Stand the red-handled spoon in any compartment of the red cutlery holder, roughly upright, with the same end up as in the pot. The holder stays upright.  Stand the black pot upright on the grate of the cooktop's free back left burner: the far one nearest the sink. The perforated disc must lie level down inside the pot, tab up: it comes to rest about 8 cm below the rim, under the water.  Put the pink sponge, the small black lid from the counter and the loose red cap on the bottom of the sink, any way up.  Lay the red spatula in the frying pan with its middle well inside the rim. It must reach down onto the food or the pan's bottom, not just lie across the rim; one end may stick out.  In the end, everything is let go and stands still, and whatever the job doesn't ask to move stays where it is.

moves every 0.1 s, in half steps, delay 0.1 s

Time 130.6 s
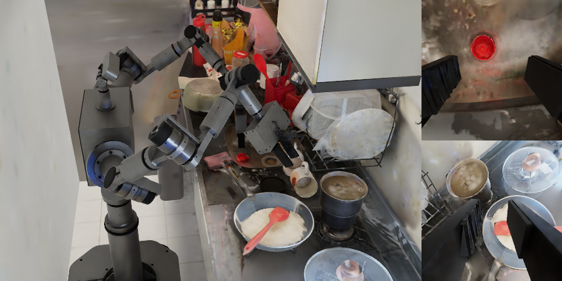C534 R563712546558579481450516415030e488673500 L530789684504600500508500400073e479685728

L462444442499470504500
L464450446499474504500
L467454450500476502500
L476466462500480502500
L484476473500488502500e497500493
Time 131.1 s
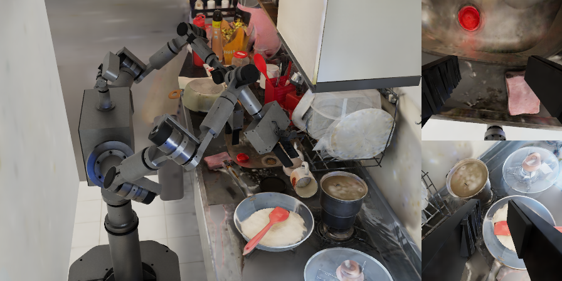C534 R563712546558579481450516415030e488673500 L521776670501600500533500406073e474679720

L492488487e503504505
L499498496
hold
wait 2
L484506473500496500500e496500485
L444522419500492500500e489504450
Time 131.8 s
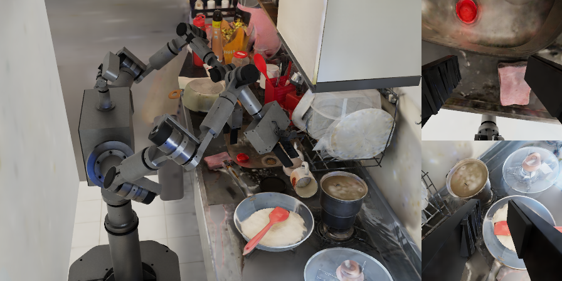C534 R563712546558579481450516415030e488673500 L519775667501600500537500407073e473680716

L412534385500490502500e481510426
L423530411500494502500e483510439
L465514464e492504474
L493502495
hold
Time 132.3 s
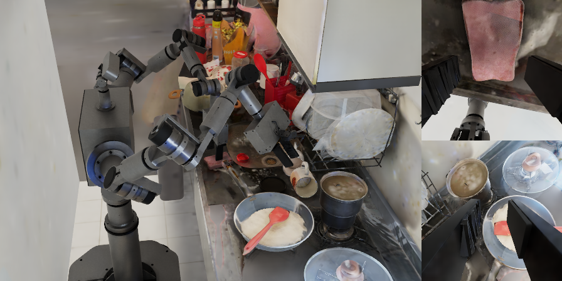C534 R563712546558579481450516415030e488673500 L504781649499600500542500409073e471681706

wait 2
L502512500
L504524501502498500500
L502522500
L502522500e515518506
L502526500e517520509
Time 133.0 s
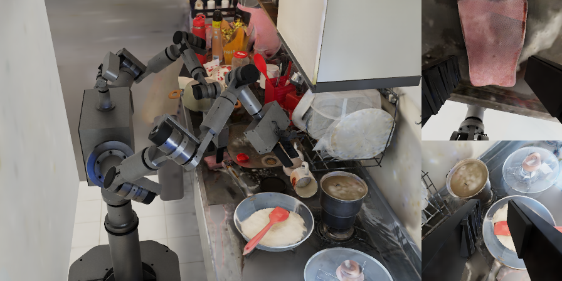C534 R563712546558579481450516415030e488673500 L505785650500600501542501409073e472683705

L500526500
L500524502
L500522502
L500522500
L500514500500500500478
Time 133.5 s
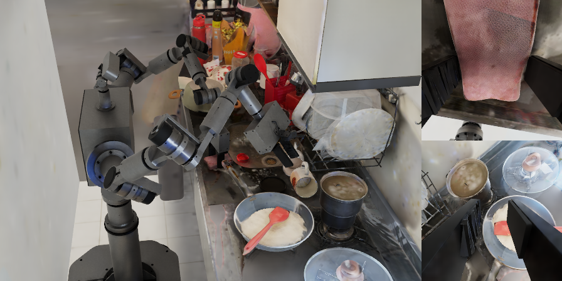C534 R563712546558579481450516415030e488673500 L506791649500600500542500409073e474686706

L500504502500500500478
L500500500500500500490
L500500500500500500490
L500500500500500500490
L500484502
L502468502
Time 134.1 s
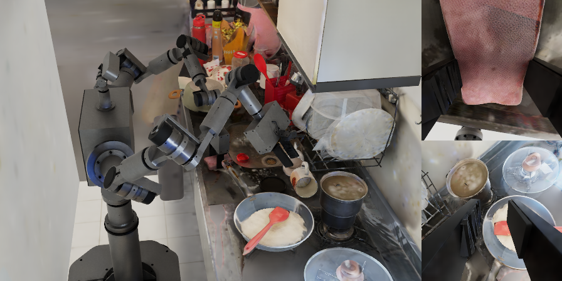C534 R563712546558579481450516415030e488673500 L506791650500600501543501409062e474686706

L512452514503492496490
L522440526505484493490
L529446533505482491490
L533456537506480489490
L526468530503486492490
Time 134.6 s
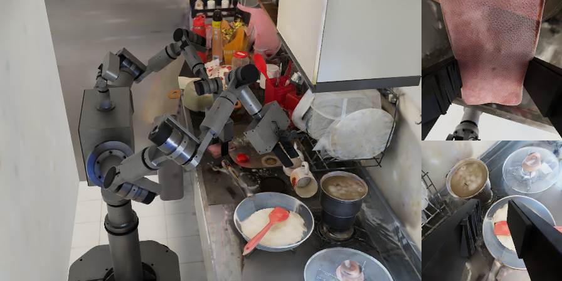C534 R563712546558579481450516415030e488673500 L511778657505600505555501416062e471681708

L517478521503490494490e498490514
L508490511503494496490
hold
hold
hold
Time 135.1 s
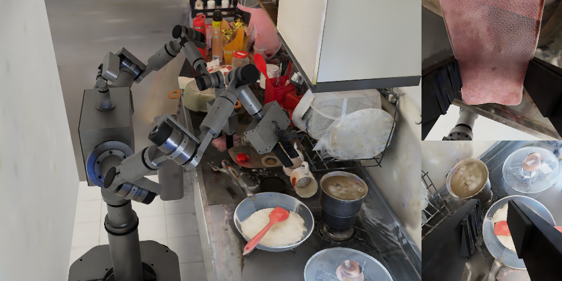C534 R563712546558579481450516415030e488673500 L514775660508599507559501419062e473681713

L528514516498500500490e514512514
L595552567494496499490e546542545
L654602641494492499490e573576578
L661638705500490498490e576598597
L624642723509490497490e558596596
L566600666510494500490e532568566
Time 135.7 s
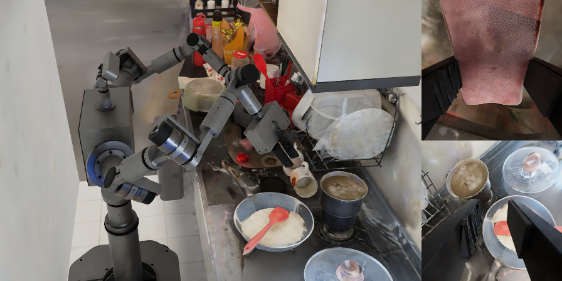C534 R563712546558579481450516415030e488673500 L548801700511599507562499422062e484694726

L518542568e510526526
L502508510
hold
hold
hold
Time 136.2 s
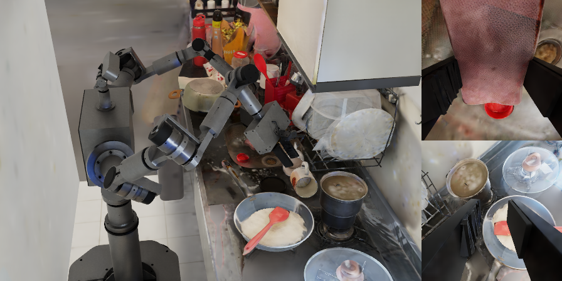C534 R563712546558579481450516415030e488673500 L550806708510599509563501422062e487702733

L500512500
L502524500
L500526500
L502526502
L502528502
L500524500
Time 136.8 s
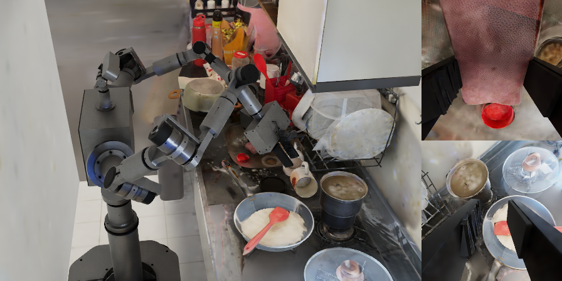C534 R563712546558579481450516415030e488673500 L551813708510599509563500422062e488705732

L500520500
L502512500498500500514
L500504500498500500512
hold
hold
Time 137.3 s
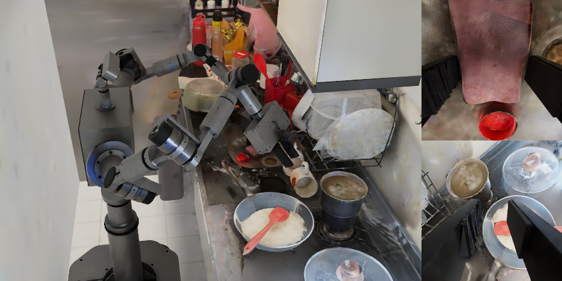C534 R563712546558579481450516415030e488673500 L551815708511599508563500422073e489707732

hold
hold
L500478502
L500458502
L500430500
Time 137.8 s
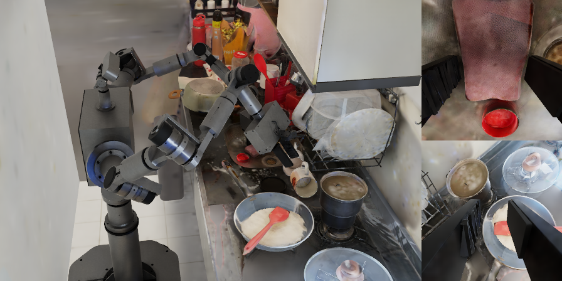C534 R563712546558579481450516415030e488673500 L551812708510599508563500422073e487703734

L496408499
L477404507500510498500
L457408516501518496500
L440418523501520496500
L427428525501524494500
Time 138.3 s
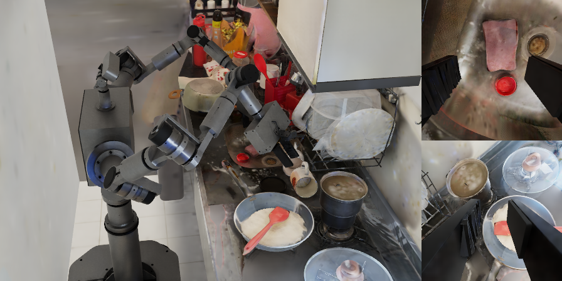C534 R563712546558579481450516415030e488673500 L541788711512599508554500416073e478687744

L423428525501526494500
L423428527501526494500
L425430527501524494500
L425432525501524496500
L425432525499526496500
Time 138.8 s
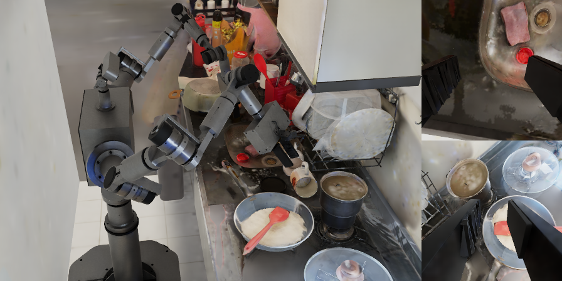C534 R563712546558579481450516415030e488673500 L520770719518598506532500405073e462675765

L425432525499526494500
L425430525501524494500
L424430523501526494500
L430434522499524494500e489586587
L434442520497522495500
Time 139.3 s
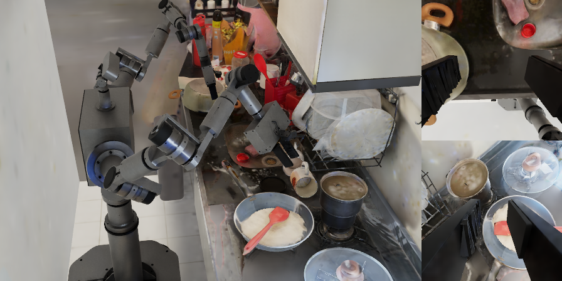C534 R563712546558579481450516415030e488673500 L499751727524597502508501400073e449680785

L450458512499518496500
L466470509499512496500
L483486504
L498496500
hold
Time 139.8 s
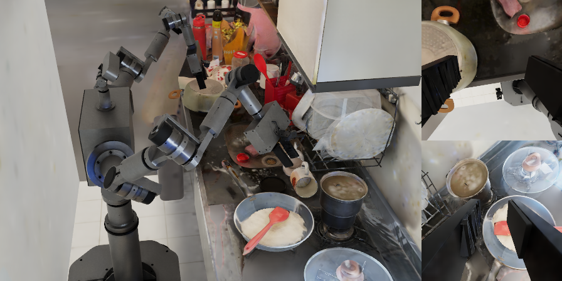C534 R563712546558579481450516415030e489673502 L491744729526597499499500400073e447689793

hold
R504522525499496506500e511496520
R513580589495488517500e536492566
R511658653495482532500e565502619
R492722687496480542500e580526652
R462752678497482544500e579554656
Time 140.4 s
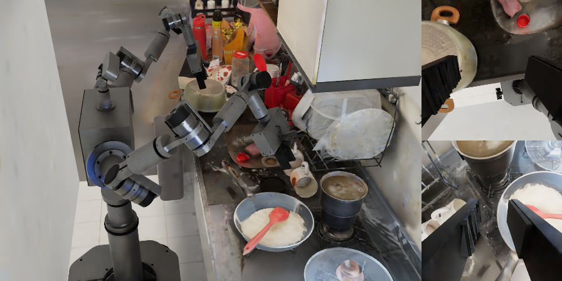C534 R563743576542590487460505409030e498675519 L491744729526597499499500400073e447689793

R442730641500488540500e563568631
R449650583500494528500e536552582
R477560529500498510500e514522530
R495510503
R500500498
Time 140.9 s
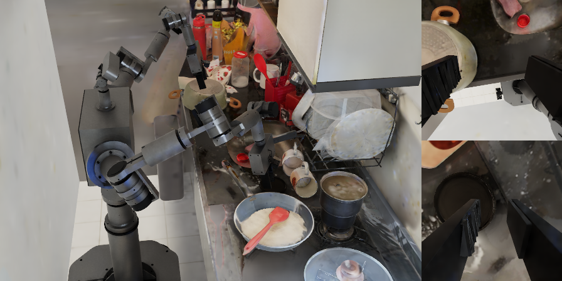C534 R554776596523597490465499406030e509685541 L491744729526597499499500400073e447689793

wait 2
R502512498
R505524497
R505524495
R503522496
R502524498
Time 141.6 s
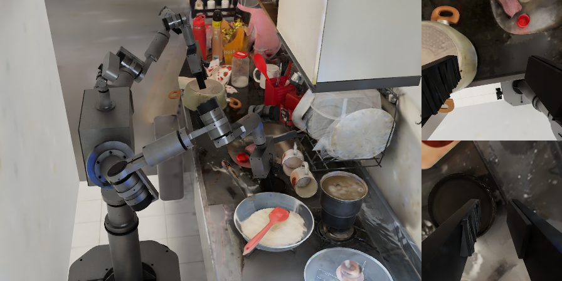C534 R555781596524597490464499407030e510687541 L491744729526597499499500400073e447689793

R500526498
R498526498
R500514500500502500470
R500504500500502500470
hold
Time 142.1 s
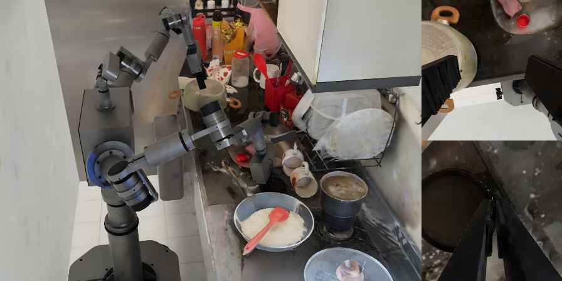C534 R555785595523597490464499407004e511688542 L491744729526597499499500400073e447689793

hold
hold
R495484505
R488468510500498500497
R480452527500490500497
R474442540500484498497
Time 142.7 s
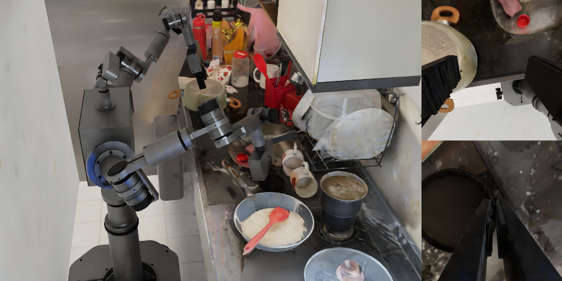C534 R553780598524597489467498406004e509686543 L491744729526597499499500400073e447689793

R474446549501478496497
R476452551501476496497
R482466540500482498497
R488478528500486498497
R494490515500492498497
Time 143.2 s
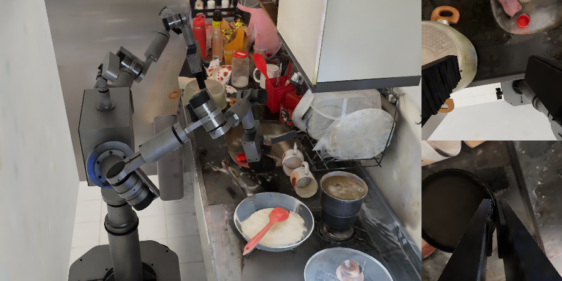C534 R547769609527596495484499401004e506682547 L491744729526597499499500400073e447689793

R497496504
hold
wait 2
R480516550500484498497e495502534
R432548637499452494497e481510594
R413556646499446492497e476512602
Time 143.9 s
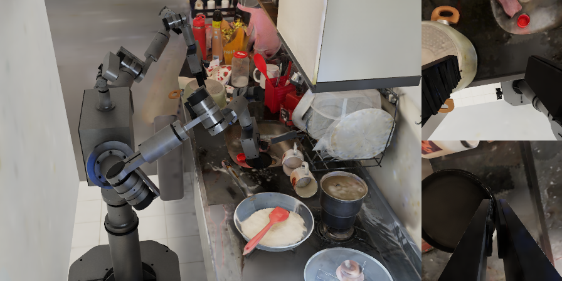C534 R541772624531595500502500400004e504681552 L491744729526597499499500400073e447689793

R451530567501474496497e486506549
R493506507
hold
hold
hold
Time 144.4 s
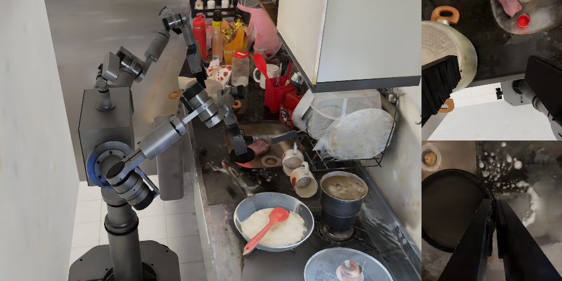C534 R534777632532595504514500401004e502684564 L491744729526597499499500400073e447689793

R503504509e500506510
R515516533500492500497e504522527
R528532557500484500497e505540547
R534546570498480498497e505556559
R535556576498478498497e502566565
R531560576500478498497e498570562
